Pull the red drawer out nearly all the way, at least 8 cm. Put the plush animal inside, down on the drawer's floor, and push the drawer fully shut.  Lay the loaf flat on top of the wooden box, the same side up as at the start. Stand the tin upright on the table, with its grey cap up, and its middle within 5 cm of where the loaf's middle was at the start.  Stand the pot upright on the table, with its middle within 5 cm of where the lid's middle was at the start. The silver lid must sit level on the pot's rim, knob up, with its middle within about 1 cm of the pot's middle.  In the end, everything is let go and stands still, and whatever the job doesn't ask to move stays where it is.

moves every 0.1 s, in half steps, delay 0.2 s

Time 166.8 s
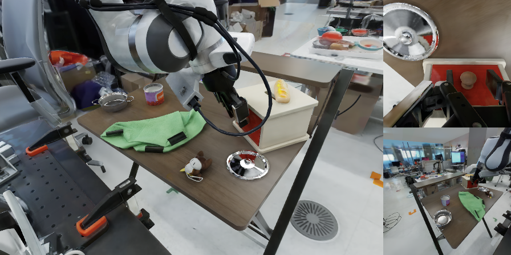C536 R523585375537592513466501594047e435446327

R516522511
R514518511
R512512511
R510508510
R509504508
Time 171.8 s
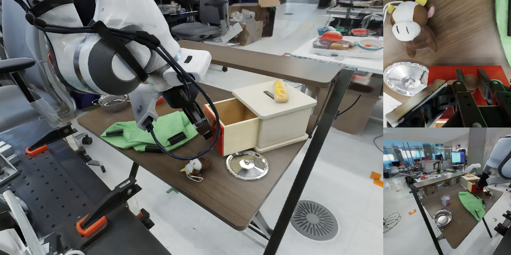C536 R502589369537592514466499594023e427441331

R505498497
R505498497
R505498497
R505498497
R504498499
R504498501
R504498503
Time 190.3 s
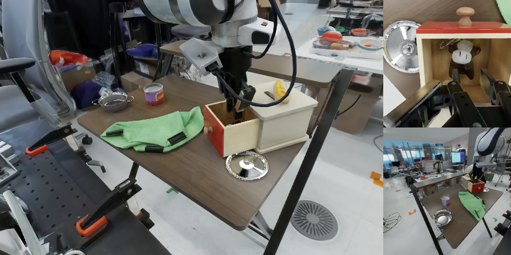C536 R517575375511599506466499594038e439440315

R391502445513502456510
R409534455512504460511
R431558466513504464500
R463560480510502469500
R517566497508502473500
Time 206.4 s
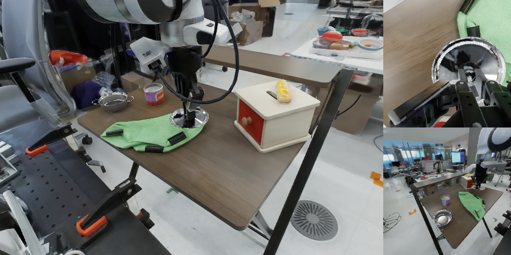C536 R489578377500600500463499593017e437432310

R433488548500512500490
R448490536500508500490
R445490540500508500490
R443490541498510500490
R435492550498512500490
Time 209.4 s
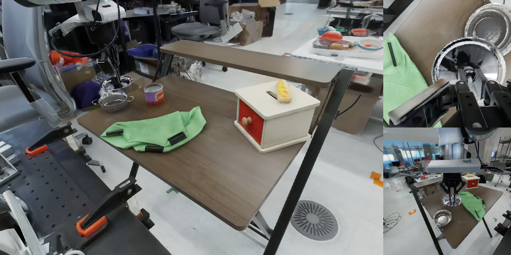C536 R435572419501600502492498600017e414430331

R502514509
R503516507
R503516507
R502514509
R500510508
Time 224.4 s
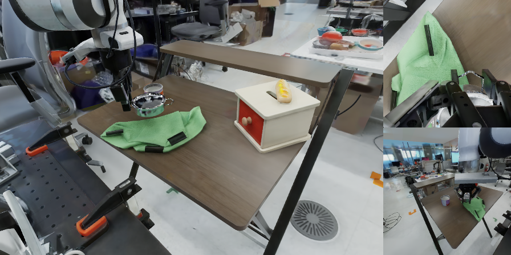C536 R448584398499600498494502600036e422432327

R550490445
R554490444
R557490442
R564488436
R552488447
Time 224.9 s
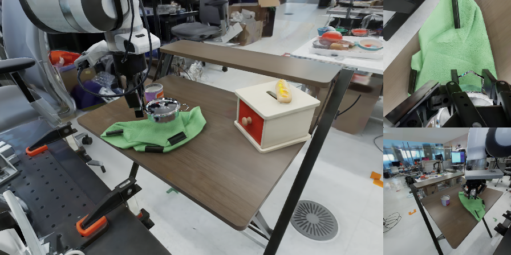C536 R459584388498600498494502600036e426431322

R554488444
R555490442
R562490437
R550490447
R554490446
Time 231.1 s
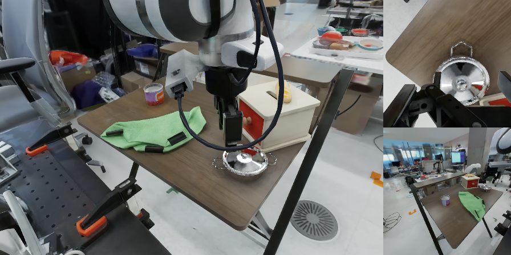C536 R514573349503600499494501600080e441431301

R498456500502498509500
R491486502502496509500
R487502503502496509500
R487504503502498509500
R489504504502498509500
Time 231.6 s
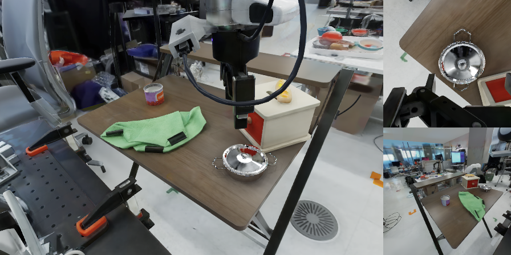C536 R516565348504600499495502600088e437426298

R493502503503498507500
R498502502
hold
R504502503
R504502503
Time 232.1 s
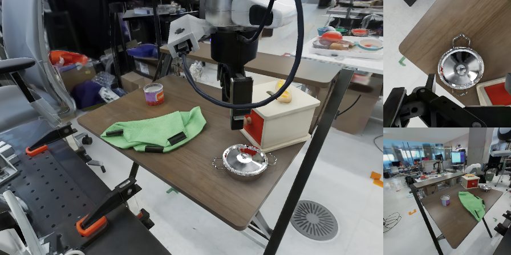C536 R514566348500600500493500600088e437426298

R503502505
R504502503
hold
hold
hold
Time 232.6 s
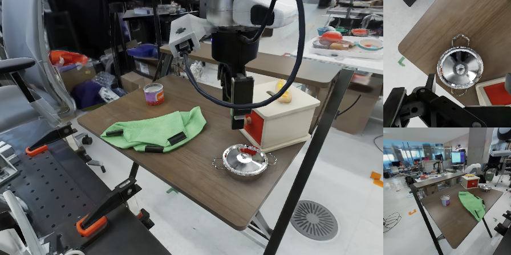C536 R514566348500600500493500600088e437426298

hold
hold
hold
hold
hold
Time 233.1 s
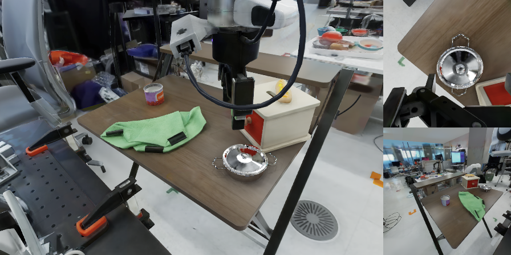C536 R514566348500600500493500600088e438426298

hold
hold
hold
hold
hold
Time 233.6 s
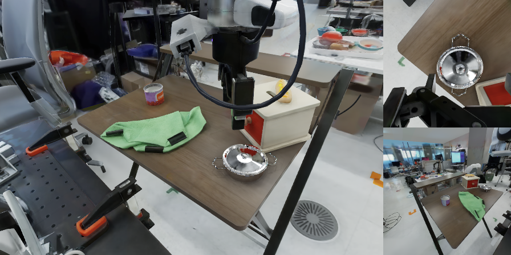C536 R514566348500600500493500600088e438426298

hold
hold
hold
hold
hold
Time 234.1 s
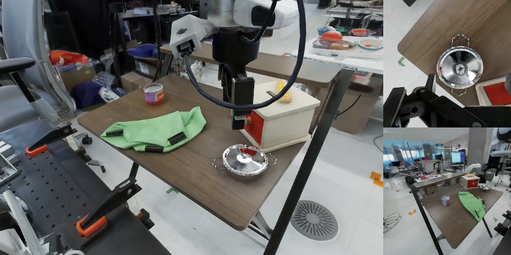C536 R514566348500600500493500600088e438426298

done
